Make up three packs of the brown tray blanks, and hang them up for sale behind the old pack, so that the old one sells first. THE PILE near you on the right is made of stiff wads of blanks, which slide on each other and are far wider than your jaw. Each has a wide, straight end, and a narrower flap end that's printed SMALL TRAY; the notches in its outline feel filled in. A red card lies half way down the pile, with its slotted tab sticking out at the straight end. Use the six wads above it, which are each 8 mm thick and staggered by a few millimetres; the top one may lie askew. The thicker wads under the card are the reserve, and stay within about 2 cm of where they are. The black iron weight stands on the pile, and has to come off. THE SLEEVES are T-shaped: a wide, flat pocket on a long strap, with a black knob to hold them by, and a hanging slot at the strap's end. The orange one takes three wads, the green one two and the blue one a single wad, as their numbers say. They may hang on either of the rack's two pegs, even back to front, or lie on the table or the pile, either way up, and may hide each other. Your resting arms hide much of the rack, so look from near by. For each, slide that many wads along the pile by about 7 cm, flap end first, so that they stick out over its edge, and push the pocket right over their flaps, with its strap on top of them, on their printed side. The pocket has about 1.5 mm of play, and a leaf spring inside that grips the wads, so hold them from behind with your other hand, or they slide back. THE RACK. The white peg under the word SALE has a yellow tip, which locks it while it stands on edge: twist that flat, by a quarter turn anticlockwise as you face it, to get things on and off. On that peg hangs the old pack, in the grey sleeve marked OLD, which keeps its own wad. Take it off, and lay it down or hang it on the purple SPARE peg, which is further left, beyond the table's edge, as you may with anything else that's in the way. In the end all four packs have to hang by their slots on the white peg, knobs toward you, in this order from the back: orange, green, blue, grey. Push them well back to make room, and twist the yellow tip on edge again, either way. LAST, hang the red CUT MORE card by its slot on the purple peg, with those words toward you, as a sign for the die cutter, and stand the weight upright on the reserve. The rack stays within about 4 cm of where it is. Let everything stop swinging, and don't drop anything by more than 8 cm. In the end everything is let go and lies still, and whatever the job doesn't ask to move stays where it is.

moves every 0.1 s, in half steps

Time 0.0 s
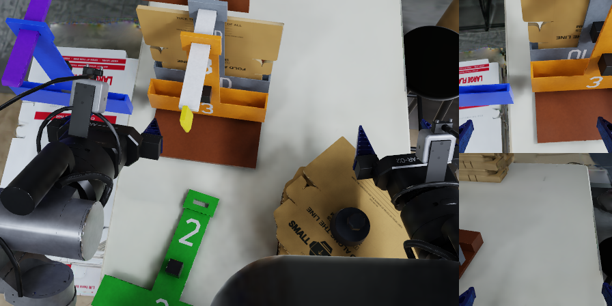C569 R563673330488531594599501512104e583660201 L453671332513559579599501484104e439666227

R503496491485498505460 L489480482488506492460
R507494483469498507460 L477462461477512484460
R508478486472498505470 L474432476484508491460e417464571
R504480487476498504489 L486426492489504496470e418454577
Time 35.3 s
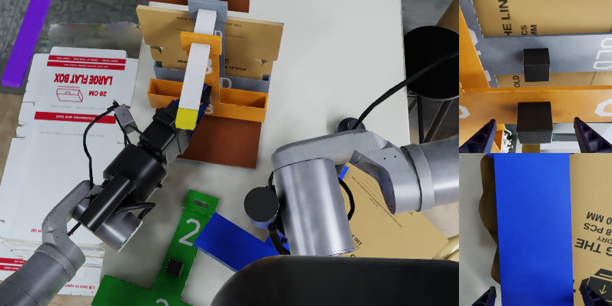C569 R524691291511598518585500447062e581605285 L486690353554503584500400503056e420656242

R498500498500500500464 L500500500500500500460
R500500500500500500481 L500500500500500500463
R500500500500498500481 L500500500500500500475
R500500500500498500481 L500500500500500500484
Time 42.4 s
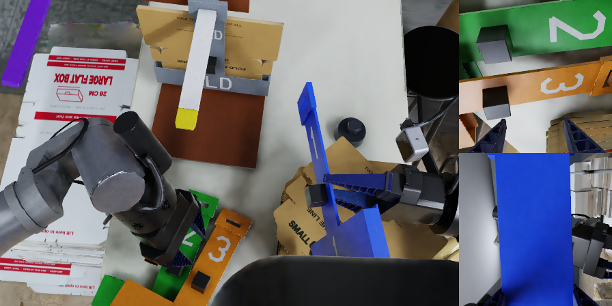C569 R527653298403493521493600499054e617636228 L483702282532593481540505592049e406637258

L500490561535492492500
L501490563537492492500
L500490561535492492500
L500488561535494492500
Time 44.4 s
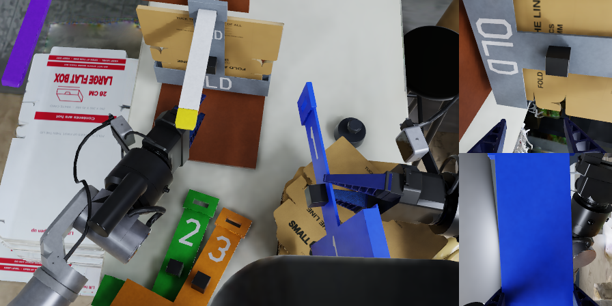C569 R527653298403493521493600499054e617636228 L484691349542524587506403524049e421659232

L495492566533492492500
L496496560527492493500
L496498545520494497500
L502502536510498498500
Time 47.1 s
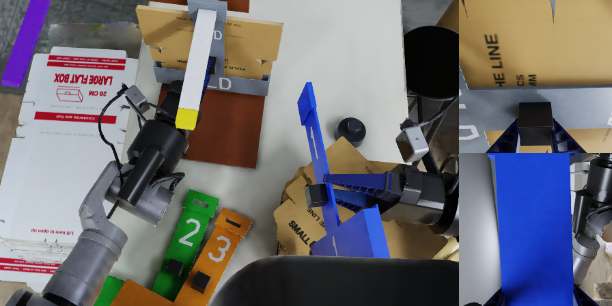C569 R527653298403493521493600499054e617636228 L487691369538505592500400505026e438661246

L502498500500500500484
L497498470
L494498442
L490496429498500500490
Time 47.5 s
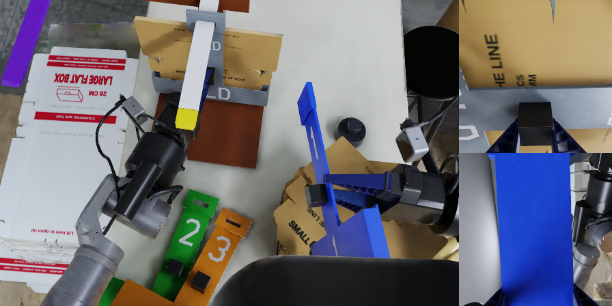C569 R527653298403493521493600499054e617636228 L486690361538506592500400506026e435663239

L491496451
L493496448
L493496436500502500490
L494498428498502500490
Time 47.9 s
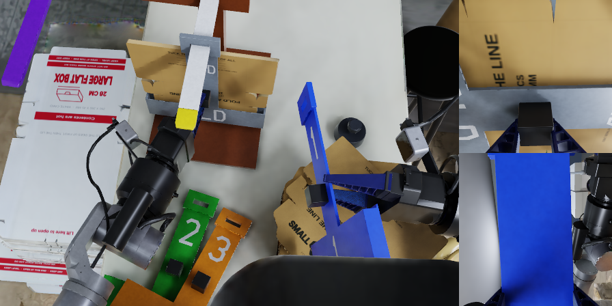C569 R527653298403493521493600499054e617636228 L484690349538507592501400507026e432664226

L495498450
L495496448
L493496436
L494496428498500500490
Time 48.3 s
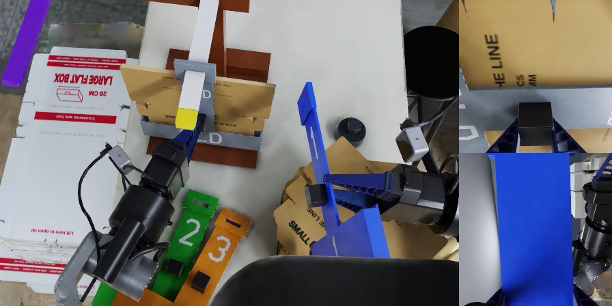C569 R527653298403493521493600499054e617636228 L482690337538508592501400509026e429663215

L495496450
L495496450
L493496436
L493496426
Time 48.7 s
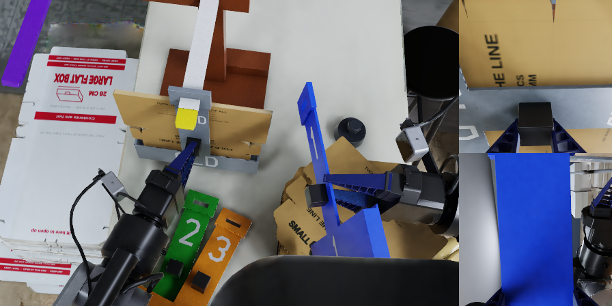C569 R527653298403493521493600499054e617636228 L481690325538509592501400509026e428661203

L495498450
L498498452
L495496438
L493496426
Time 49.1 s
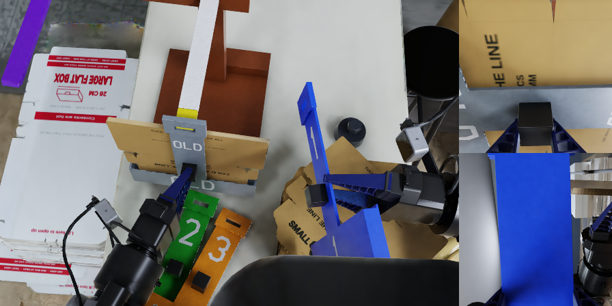C569 R527653298403493521493600499054e617636228 L480690315538509592501400509026e427657194

L496496452
L471494487
L442492506502502500490
L427494511e436476519
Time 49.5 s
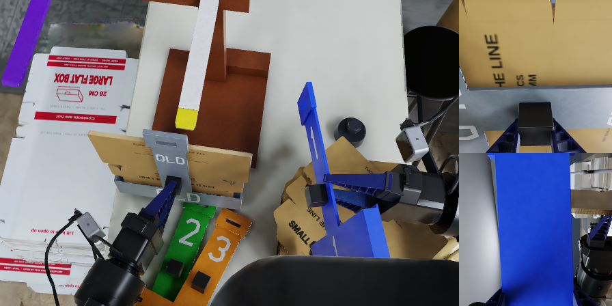C569 R527653298403493521493600499054e617636228 L473691309539510592501401510026e422653190

L457494510
L459494511
L442494516
L428496521
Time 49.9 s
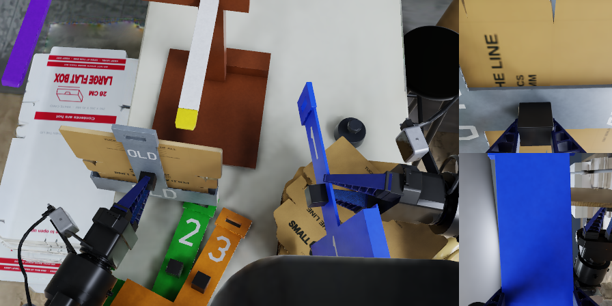C569 R527653298403493521493600499054e617636228 L460691311539510592501401510026e412649194

L458494513
L458494515504500499490
L443494520506500499490
L428496527506500501490
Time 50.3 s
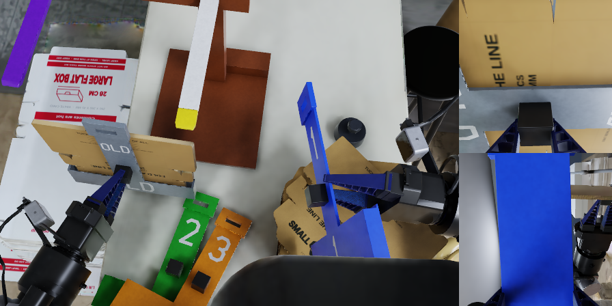C569 R527653298403493521493600499054e617636228 L449691314539508592501400509026e407646198

L456496518
L457494520
L445494522504500499490
L431494526506500501490
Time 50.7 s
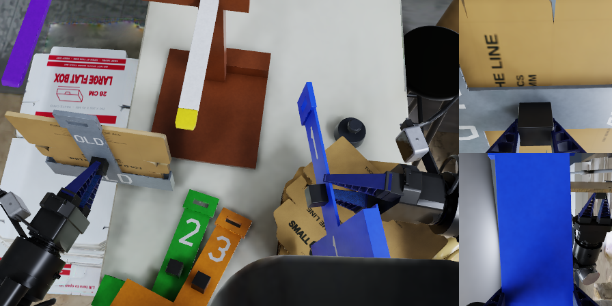C569 R527653298403493521493600499054e617636228 L438691318539507592501400507026e402644203

L456494518
L454496518
L443494522504500497490
L429496526
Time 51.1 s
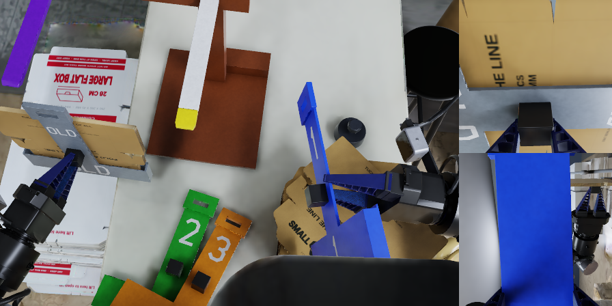C569 R527653298403493521493600499054e617636228 L428691321539505592500400505026e399643208

L458496517
L462496517504500501490
L462494517
L457496520
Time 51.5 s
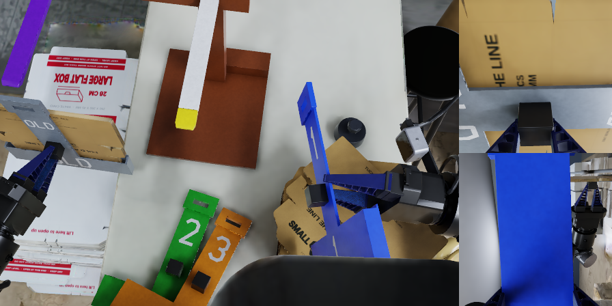C569 R527653298403493521493600499054e617636228 L419691324538504592500400504026e398642214

L468496516
L474494513
L479494510
L487494508
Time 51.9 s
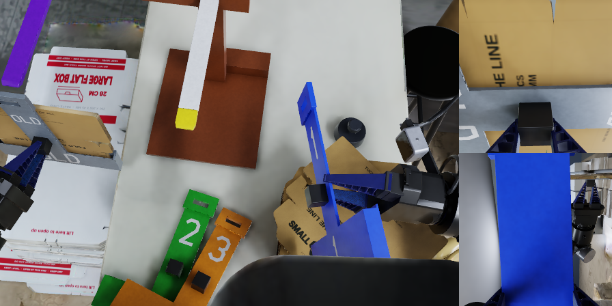C569 R527653298403493521493600499054e617636228 L413691327538504592501400504026e397642218

L496496511
L500494514
L501494516
L502496514
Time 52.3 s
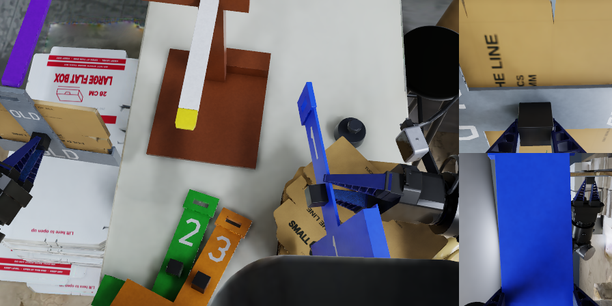C569 R527653298403493521493600499054e617636228 L412691329539504592501400504026e397642220

L502496514
L502496512
L501496508
L503496504
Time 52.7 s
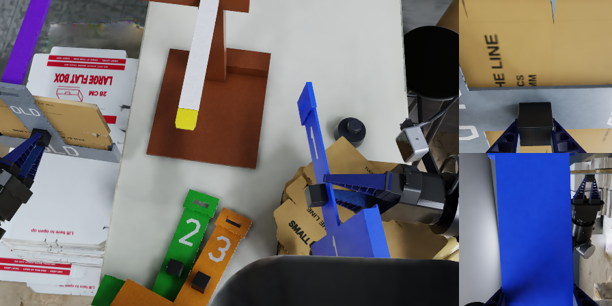C569 R527653298403493521493600499054e617636228 L412691330539504592501400504026e398642221

L503496504
L503496504
L502496502
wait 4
L499498506502498500490
L498500513
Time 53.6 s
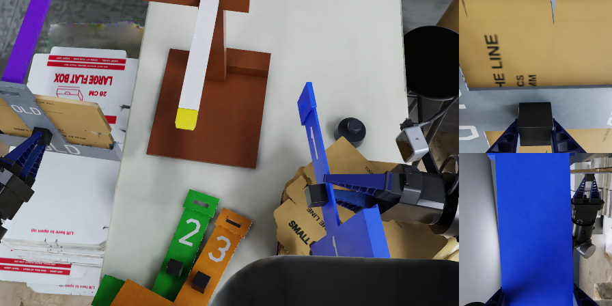C569 R527653298403493521493600499054e617636228 L413690331538503592500400503026e398643222

L499498529
L503498540
L507502554
L508500557
